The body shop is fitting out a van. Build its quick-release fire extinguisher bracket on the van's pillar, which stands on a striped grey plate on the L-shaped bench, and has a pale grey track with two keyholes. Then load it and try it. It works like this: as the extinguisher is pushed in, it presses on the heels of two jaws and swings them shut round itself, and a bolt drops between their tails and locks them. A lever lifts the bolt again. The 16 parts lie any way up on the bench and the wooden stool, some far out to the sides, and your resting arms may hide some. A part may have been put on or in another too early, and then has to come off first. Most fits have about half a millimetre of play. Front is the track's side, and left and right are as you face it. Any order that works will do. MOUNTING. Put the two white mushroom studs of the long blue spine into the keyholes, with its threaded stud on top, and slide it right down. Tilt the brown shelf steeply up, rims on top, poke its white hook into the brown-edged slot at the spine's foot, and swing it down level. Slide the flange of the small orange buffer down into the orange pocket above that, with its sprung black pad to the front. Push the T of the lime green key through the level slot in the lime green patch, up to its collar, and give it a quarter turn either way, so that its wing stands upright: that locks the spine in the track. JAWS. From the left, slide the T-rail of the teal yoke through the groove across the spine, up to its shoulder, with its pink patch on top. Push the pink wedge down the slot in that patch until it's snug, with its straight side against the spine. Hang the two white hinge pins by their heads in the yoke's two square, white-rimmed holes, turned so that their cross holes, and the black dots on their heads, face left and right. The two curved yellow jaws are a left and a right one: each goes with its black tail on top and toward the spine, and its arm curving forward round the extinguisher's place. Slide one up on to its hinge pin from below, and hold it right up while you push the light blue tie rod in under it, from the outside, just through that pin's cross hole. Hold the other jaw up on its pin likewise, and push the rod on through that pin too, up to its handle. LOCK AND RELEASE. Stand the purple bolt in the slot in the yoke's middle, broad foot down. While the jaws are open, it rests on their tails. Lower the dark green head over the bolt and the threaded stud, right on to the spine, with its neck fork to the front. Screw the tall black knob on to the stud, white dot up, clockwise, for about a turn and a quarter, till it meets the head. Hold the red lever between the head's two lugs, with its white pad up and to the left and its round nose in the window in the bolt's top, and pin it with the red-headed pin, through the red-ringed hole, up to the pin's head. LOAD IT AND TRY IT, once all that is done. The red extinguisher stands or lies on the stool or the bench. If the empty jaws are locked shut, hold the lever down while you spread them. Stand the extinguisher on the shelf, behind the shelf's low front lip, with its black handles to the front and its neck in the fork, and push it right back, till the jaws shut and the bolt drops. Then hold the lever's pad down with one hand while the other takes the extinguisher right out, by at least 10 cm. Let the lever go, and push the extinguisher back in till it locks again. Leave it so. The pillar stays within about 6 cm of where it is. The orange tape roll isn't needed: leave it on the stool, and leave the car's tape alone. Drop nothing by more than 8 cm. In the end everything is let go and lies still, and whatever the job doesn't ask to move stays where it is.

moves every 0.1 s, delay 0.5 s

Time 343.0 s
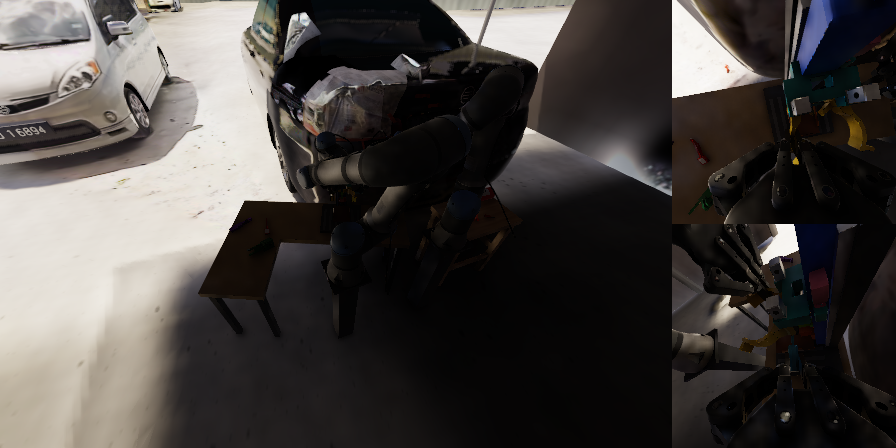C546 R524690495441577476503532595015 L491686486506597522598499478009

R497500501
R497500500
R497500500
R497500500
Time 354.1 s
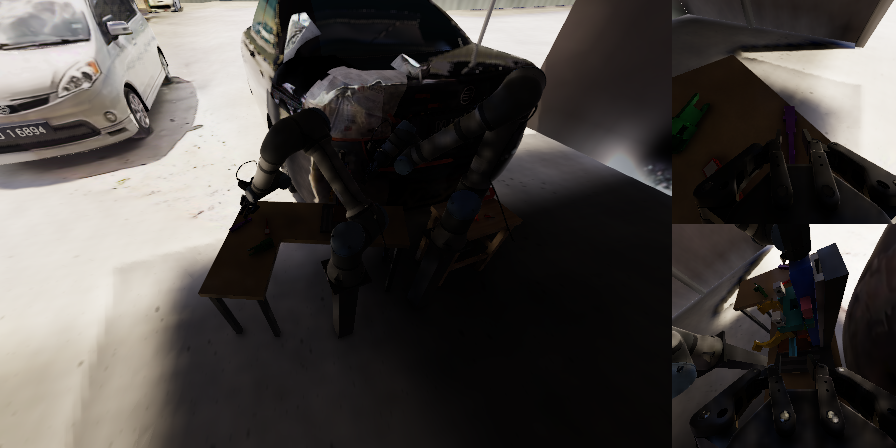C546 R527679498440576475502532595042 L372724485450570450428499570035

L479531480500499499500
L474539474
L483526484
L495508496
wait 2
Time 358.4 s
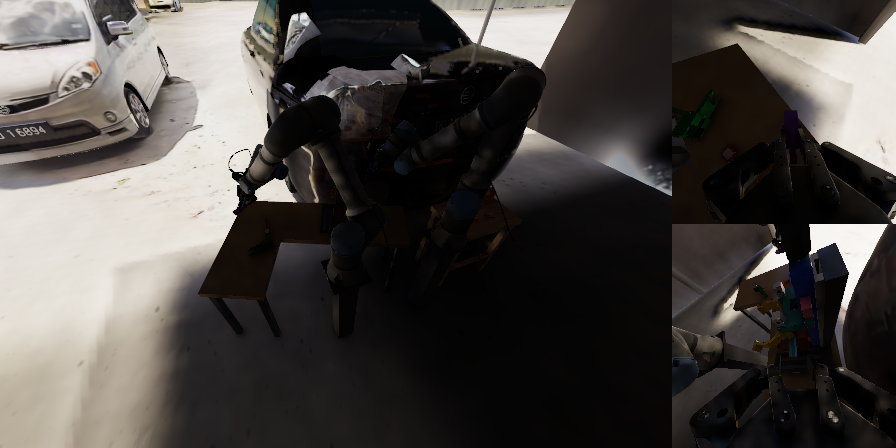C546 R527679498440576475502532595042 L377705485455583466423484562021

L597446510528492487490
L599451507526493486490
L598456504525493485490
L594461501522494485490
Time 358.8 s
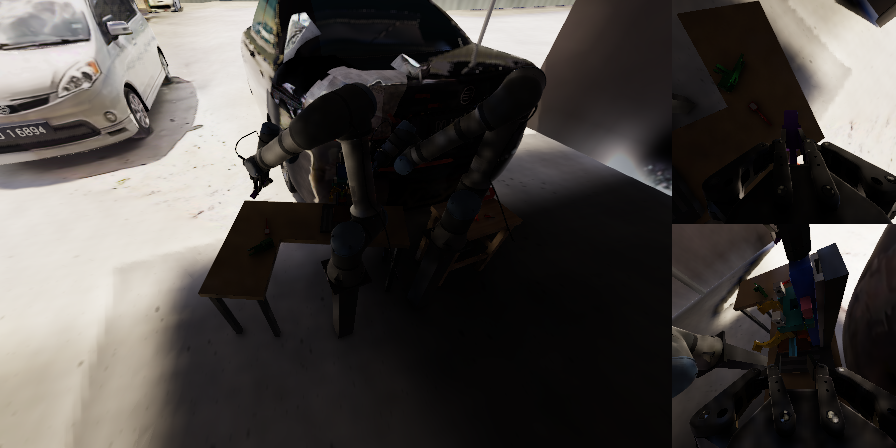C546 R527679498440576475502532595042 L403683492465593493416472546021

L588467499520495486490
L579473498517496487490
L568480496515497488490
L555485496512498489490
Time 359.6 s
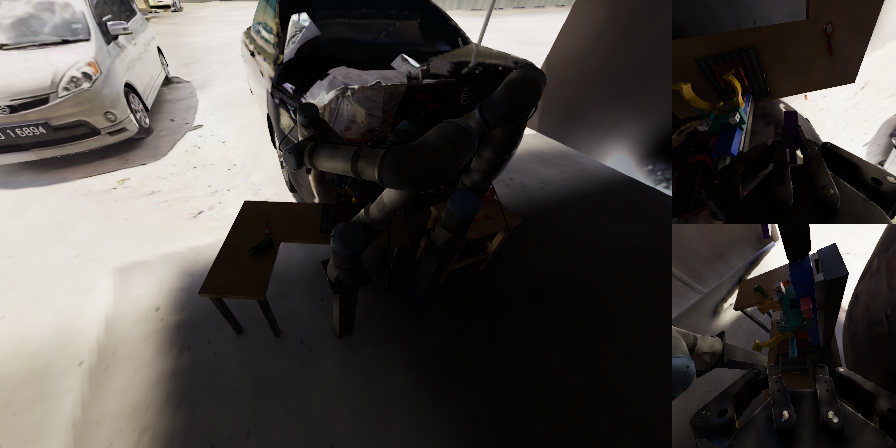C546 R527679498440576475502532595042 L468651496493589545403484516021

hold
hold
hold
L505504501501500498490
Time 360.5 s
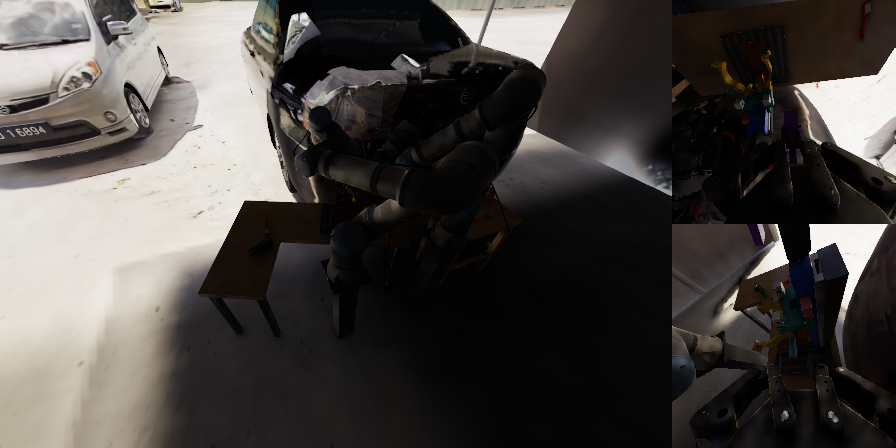C546 R527679498440576475502532595042 L483647495500584555401492512021

L515508502504499498490
L513506502504498498490
L512507502503499498490
L512508502504498498490
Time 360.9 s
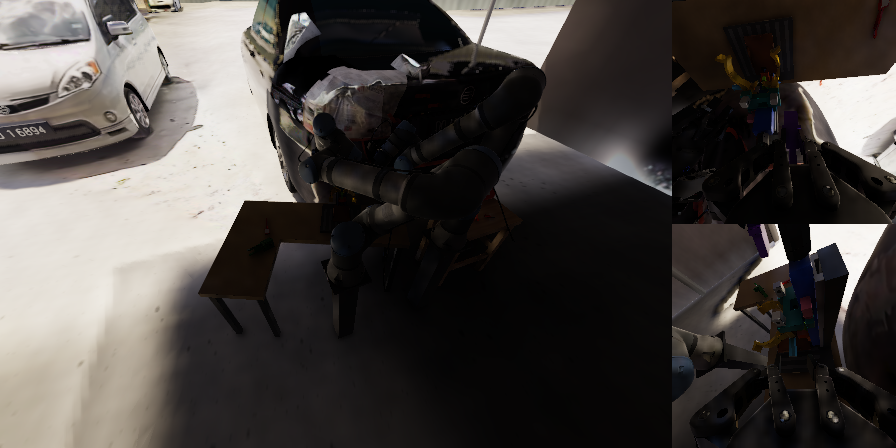C546 R527679498440576475502532595042 L487650496501581559401494510021

L513509501504499498490
L512508501504499498490
L511507501503499498490
L509507502503499499490
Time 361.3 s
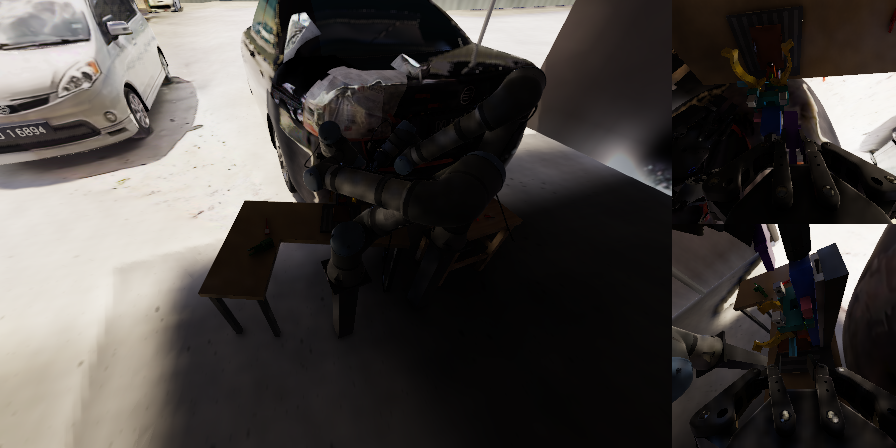C546 R527679498440576475502532595042 L492653496502578563400496508021

L509506501502499499490
L507506501502499499490
L507505501
L506505501502499499490
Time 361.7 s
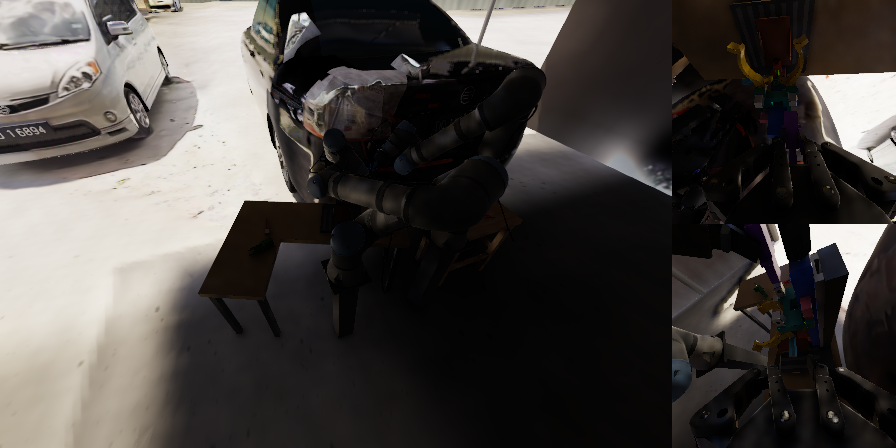C546 R527679498440576475502532595042 L496656497503575566400498506021

L506505501
L505504500502499499490
L504502500
L502503501
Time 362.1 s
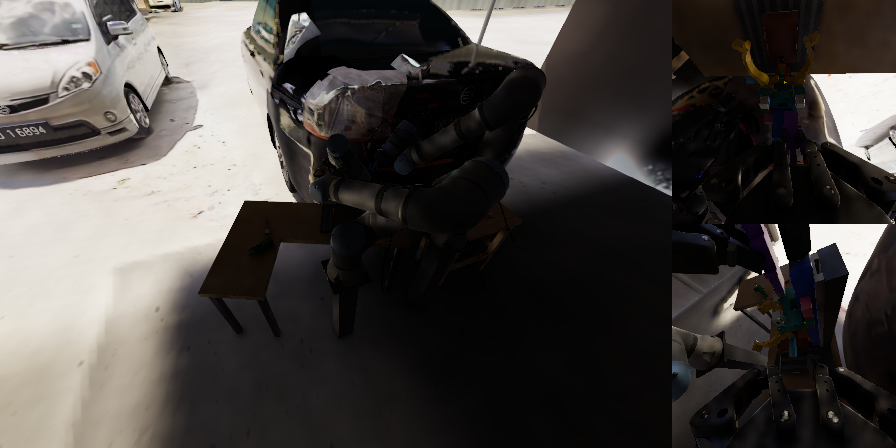C546 R527679498440576475502532595042 L499658497503573569400499505021

L502503502
L502505502
L502504502
L501504502
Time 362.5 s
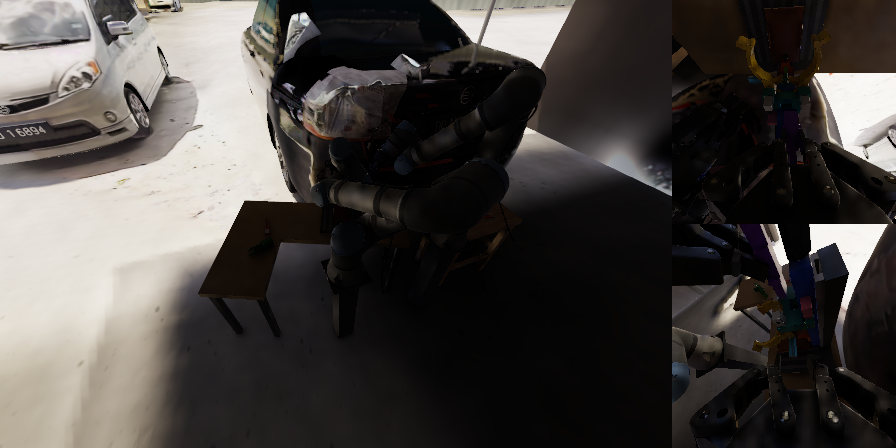C546 R527679498440576475502532595042 L501659497503571570400500504021

L501503502
L501503501501500500490
L501503501
L501503501
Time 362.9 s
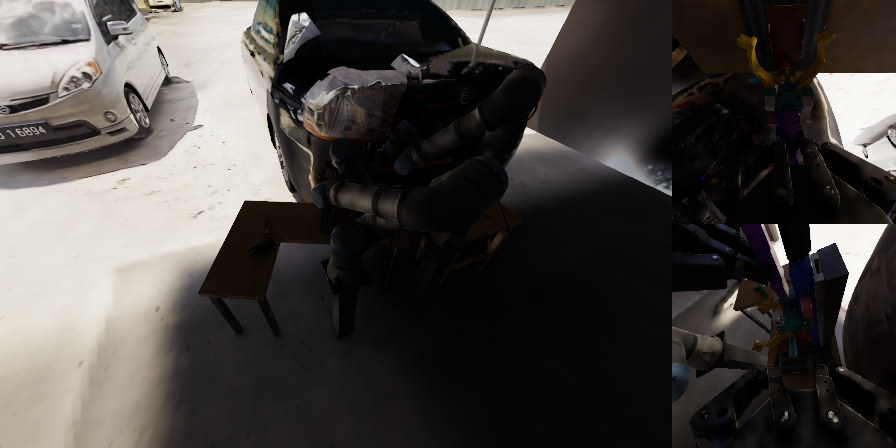C546 R527679498440576475502532595042 L502660498503571571400500504021

L501503501
L502503501
L501503501
L501503502
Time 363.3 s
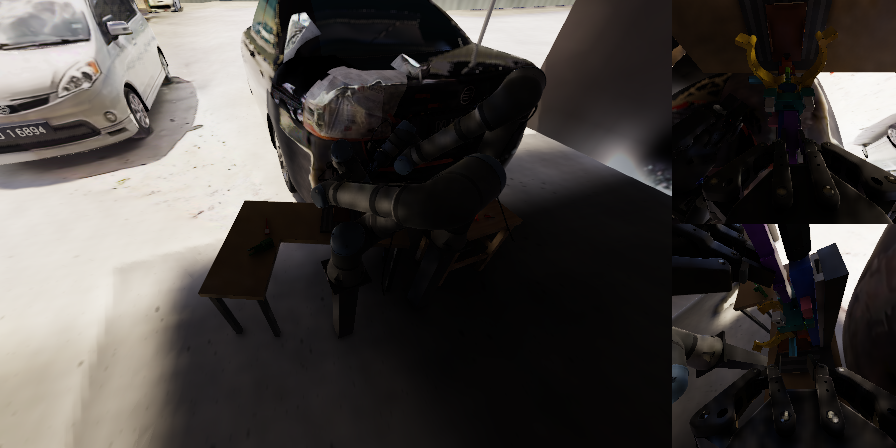C546 R527679498440576475502532595042 L502661499503570571400500504021

L501503501
L502503501500500499490
L501502501
hold
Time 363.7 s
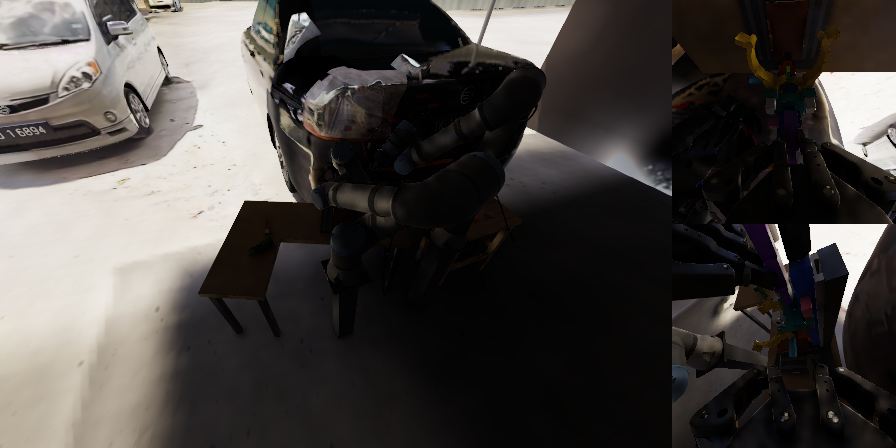C546 R527679498440576475502532595042 L503662499502570571400500504021

hold
hold
hold
L500502500
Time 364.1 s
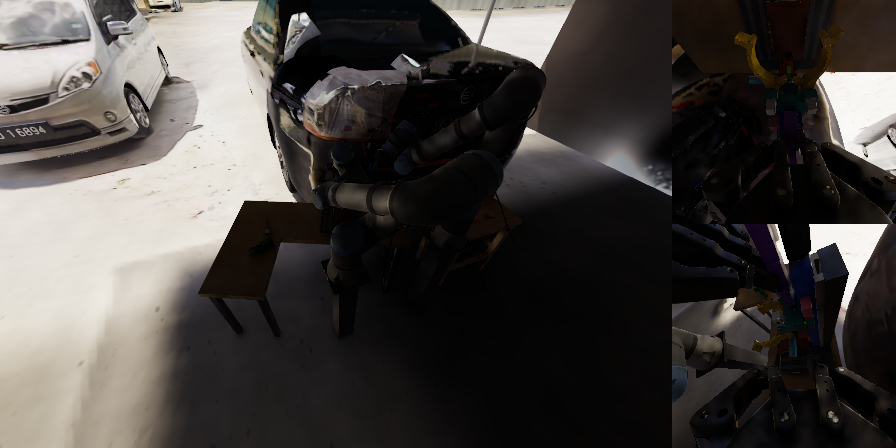C546 R527679498440576475502532595042 L503662500503570571400500504021

L500504501500499501490
L500505501
L500504501
hold
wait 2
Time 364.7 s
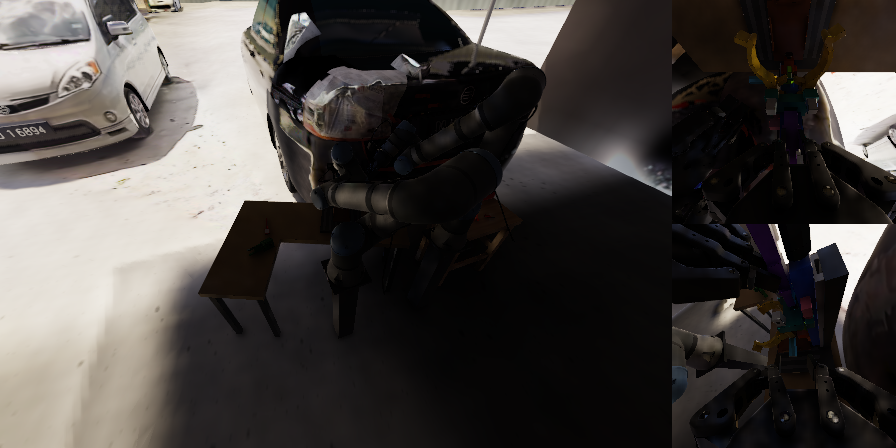C546 R527679498440576475502532595042 L503663500503570571400500504021

hold
L500501500
L500502500
L500502500
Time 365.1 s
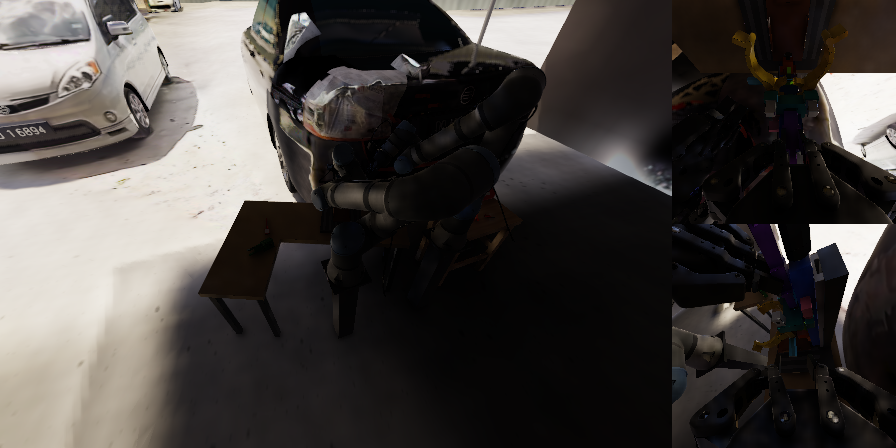C546 R527679498440576475502532595042 L503664500502570571400500503021

L500503500
L500503500
L500502500
L500502500
L500502500
L500502500
L500502500
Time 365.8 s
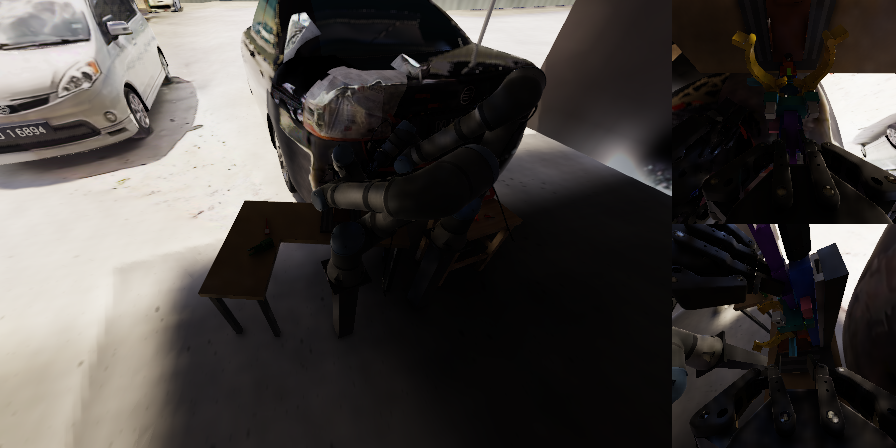C546 R527679498440576475502532595042 L503665500502570571400500503021

L500502500
L500503500
L500503500
L500503500
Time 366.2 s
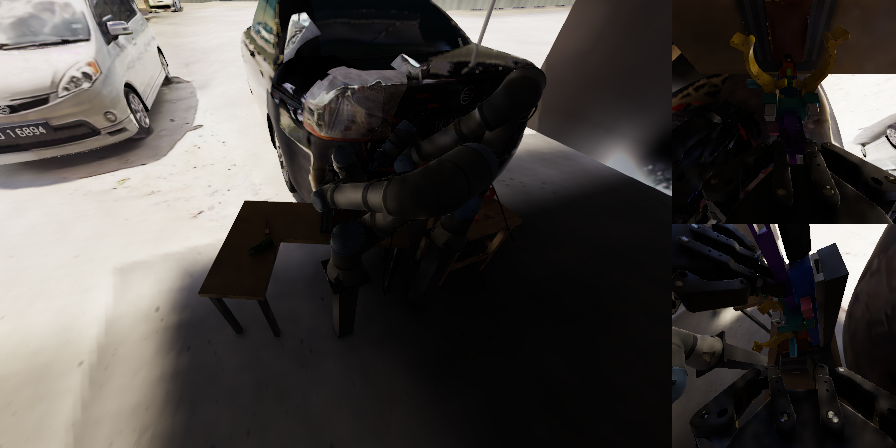C546 R527679498440576475502532595042 L503666500502570571400500503021

L500503500
L500502500
L500503500
L500502500
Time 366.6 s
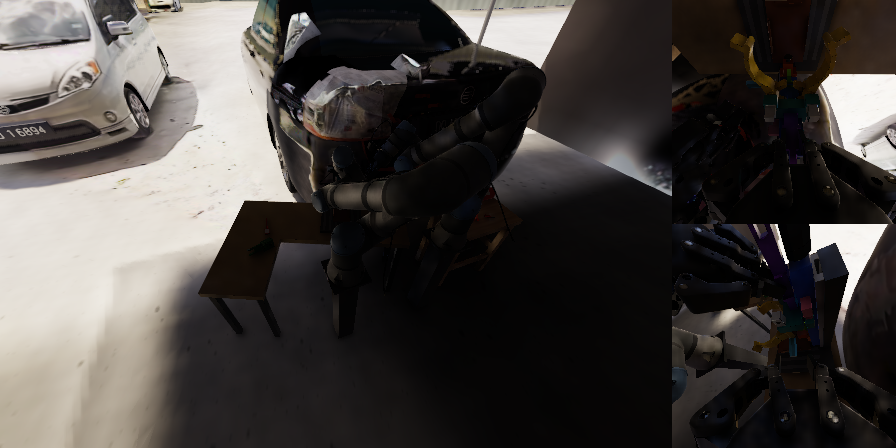C546 R527679498440576475502532595042 L503666500502570571400500503021

L500503500
L500503500
L500503500
L500503500
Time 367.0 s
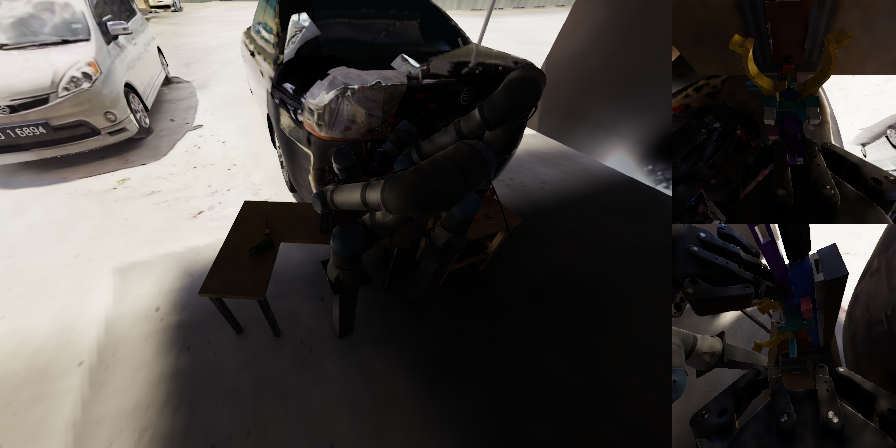C546 R527679498440576475502532595042 L503667500502570571400500503021

L500503500
L500502500
L500502500
hold
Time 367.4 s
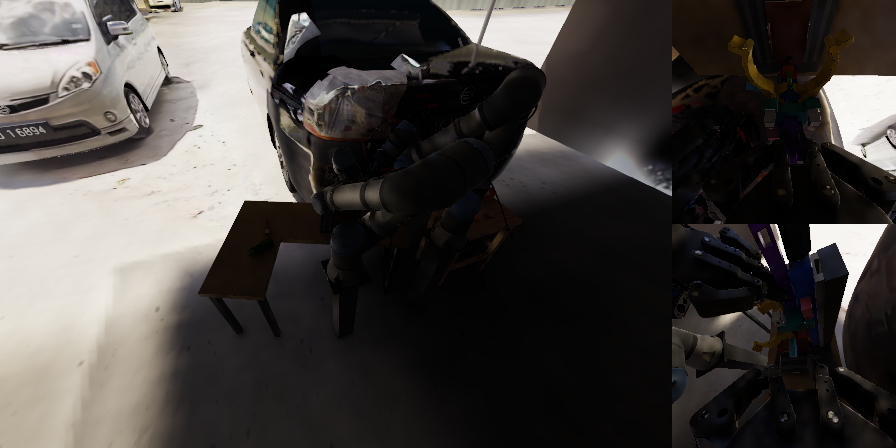C546 R527679498440576475502532595042 L503668500502570571400500503021

L500503500
L500503500
L500502500
L500501500
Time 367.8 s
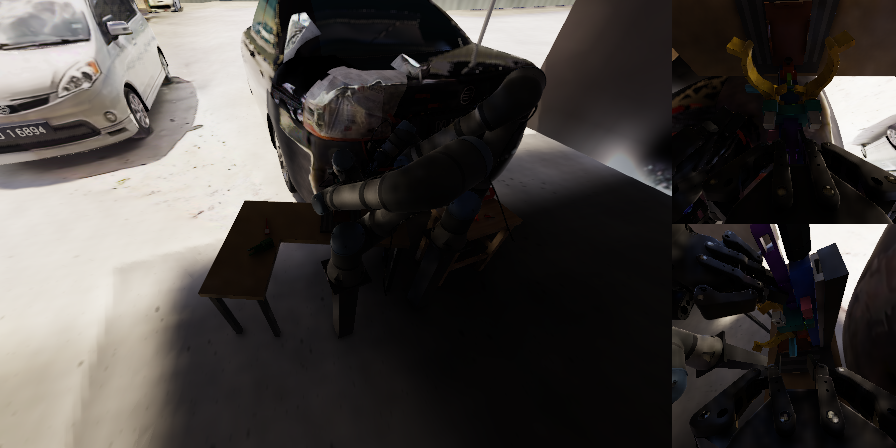C546 R527679498440576475502532595042 L503669500502570571400500503021

L500502500
L500502500
hold
L500500500
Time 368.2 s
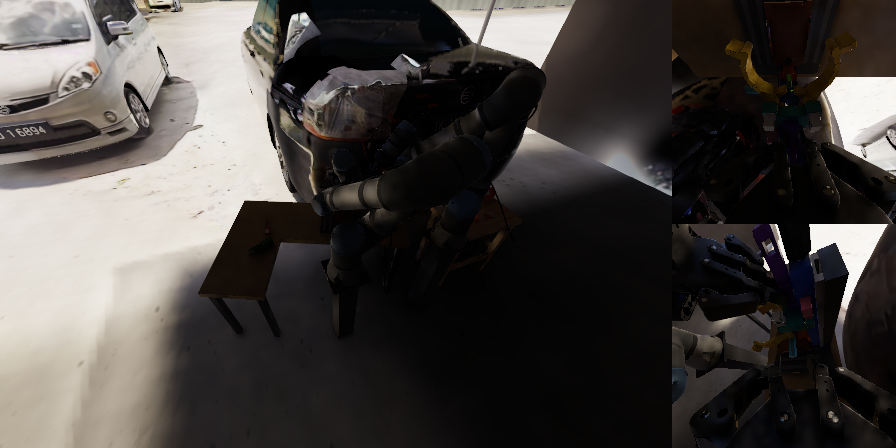C546 R527679498440576475502532595042 L503670500502570571400500503021

hold
hold
hold
L500500500500500500514
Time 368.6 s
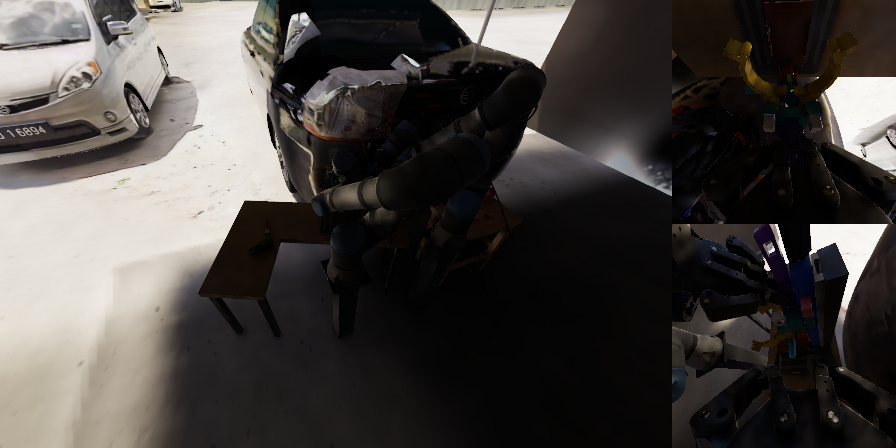C546 R527679498440576475502532595042 L503670500502570571400500503021

L500500500500500500509
L500500500500500500509
hold
hold
hold
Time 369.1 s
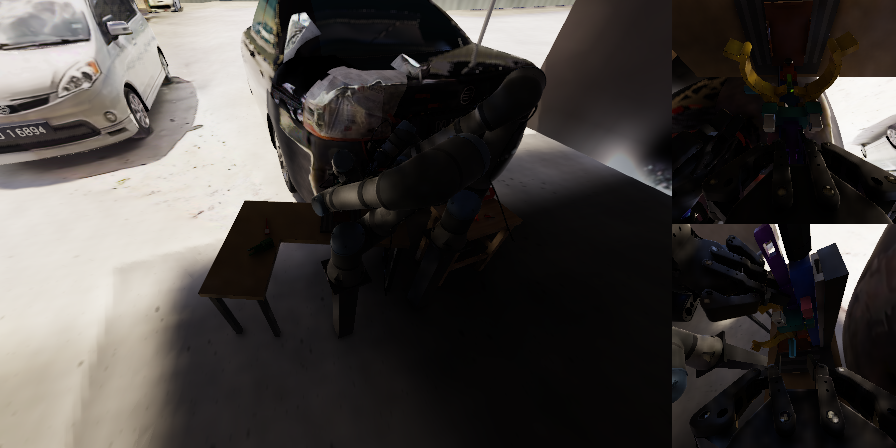C546 R527679498440576475502532595042 L503670500502570571400500503021

hold
hold
hold
hold
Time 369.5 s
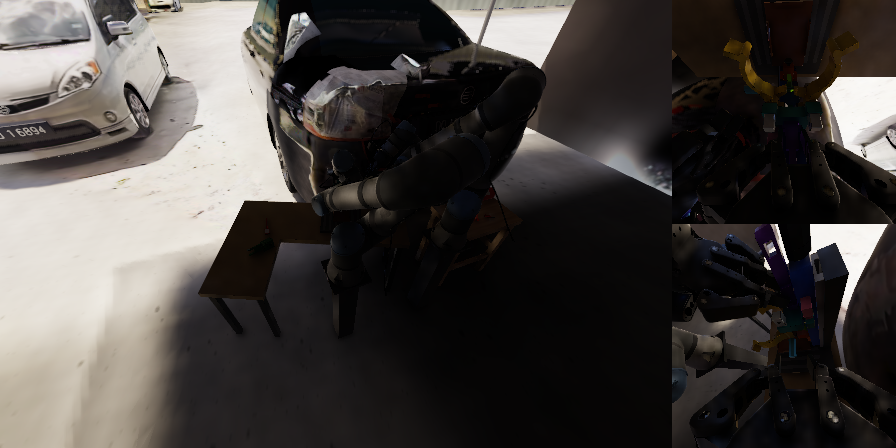C546 R527679498440576475502532595042 L503670500502570571400500503029

hold
hold
L500490490
L499481480
L499472473
L499472474
L499482484
L499491494
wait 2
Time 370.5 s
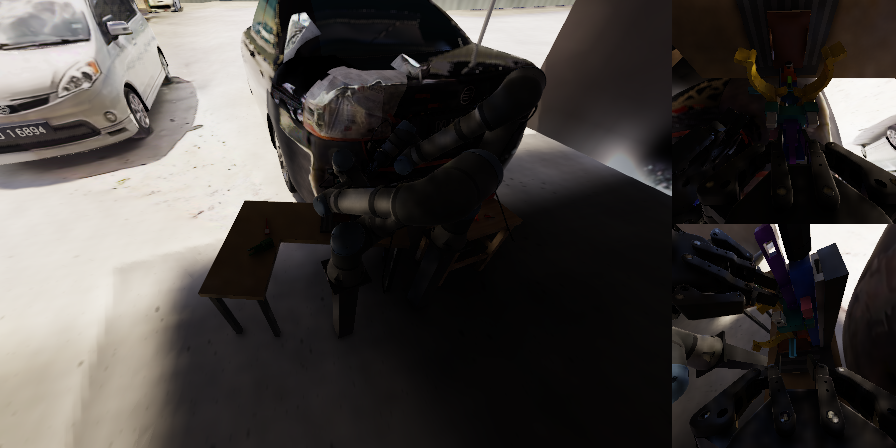C546 R527679498440576475502532595042 L503667496502570571400500503029

hold
hold
L496500500499499499500
L487501501497495496500
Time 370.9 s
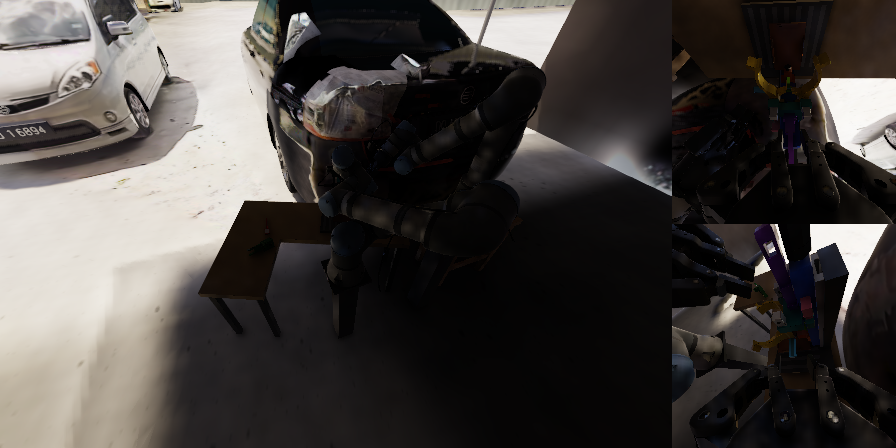C546 R527679498440576475502532595042 L503661491502570571400500503029

L472504502495489491500
L456507503492482486500
L441510501489476482500
L429513498487471478500
L419518493486467475500
L411524487485464473500
L406530478484461472500
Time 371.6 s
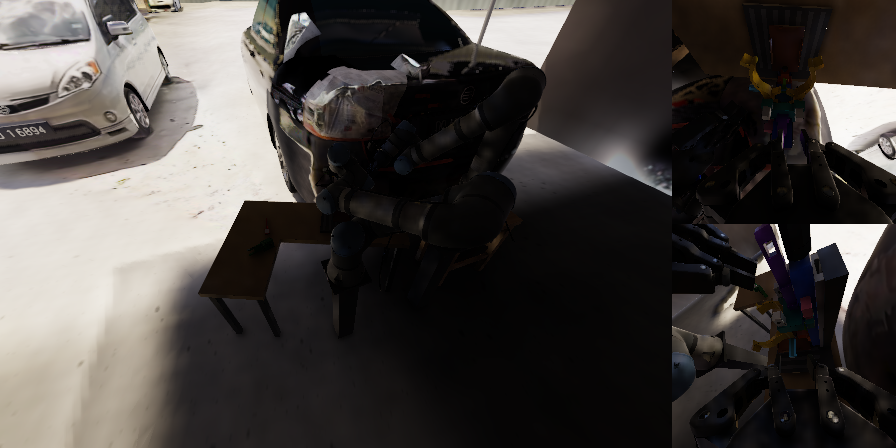C546 R527679498440576475502532595042 L496661491501573569400507494029

L404536469484459470500
L404541460484457470500
L408547451484457469500
L415551444484458470500
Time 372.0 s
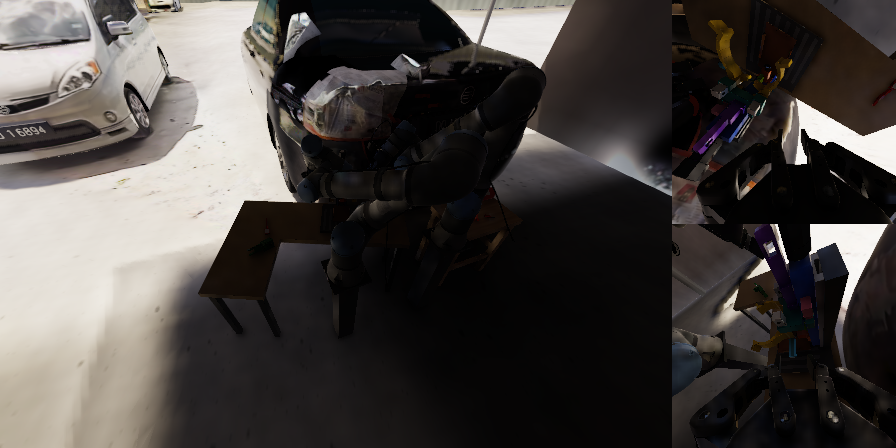C546 R527679498440576475502532595042 L466668489500584554419532451029

L424554438485460471500
L435555436486462473500
L446554435487465474500
L458551439489469476500
